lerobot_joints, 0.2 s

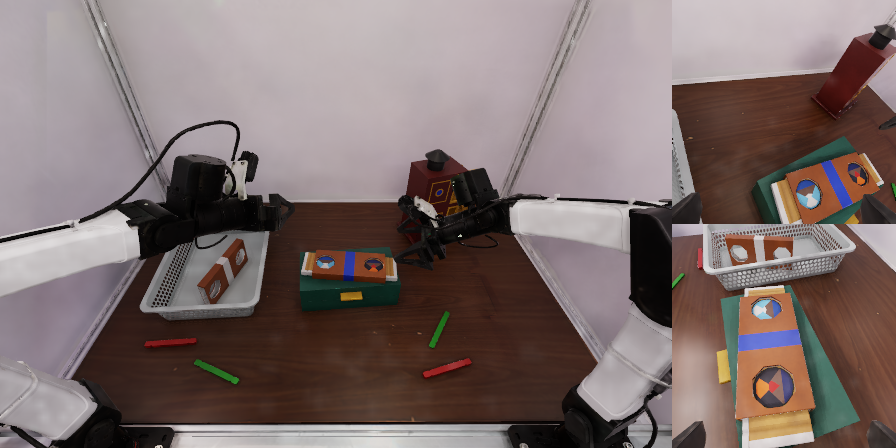R joints 21 97 67 -18 -46 -39, 352 -139 170, 18 83 -52, 98 -21 0, 94. L joints -36 78 61 -8 -1 -19, 356 142 266, 74 -52 -42, -43 -85 29, 94. Camera -176 10 659, 77 0 -63, 0 -100 0
{"right_j1.pos": 20.5, "right_j2.pos": 97.2, "right_j3.pos": 66.9, "right_j4.pos": -18.4, "right_j5.pos": -45.8, "right_j6.pos": -39.1, "right_grip.pos": 100, "left_j1.pos": -36.2, "left_j2.pos": 78.3, "left_j3.pos": 61.4, "left_j4.pos": -7.8, "left_j5.pos": -1.4, "left_j6.pos": -19.0, "left_grip.pos": 100}

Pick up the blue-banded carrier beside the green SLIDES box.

{"right_j1.pos": 23.0, "right_j2.pos": 100.7, "right_j3.pos": 70.1, "right_j4.pos": -21.6, "right_j5.pos": -44.2, "right_j6.pos": -42.1, "right_grip.pos": 100, "left_j1.pos": -36.2, "left_j2.pos": 78.3, "left_j3.pos": 61.4, "left_j4.pos": -7.8, "left_j5.pos": -1.4, "left_j6.pos": -19.0, "left_grip.pos": 100}
